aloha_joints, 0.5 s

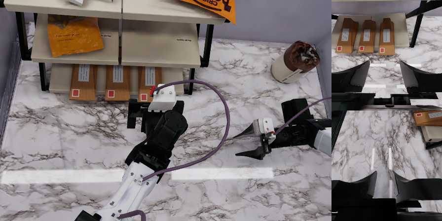R joints 4 109 67 -41 -63 -85, 333 -142 72, -2 89 -45, 100 3 1, 48. L joints -32 99 54 16 -29 -15, 430 129 118, 90 2 -43, 1 -100 -1, 92. Camera 144 210 858, 35 -15 -92, -3 -99 15
[-0.559, 1.731, 0.941, 0.280, -0.510, -0.263, 0.89, 0.073, 1.911, 1.161, -0.722, -1.099, -1.487, 0.46]

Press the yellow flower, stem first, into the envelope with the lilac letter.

done
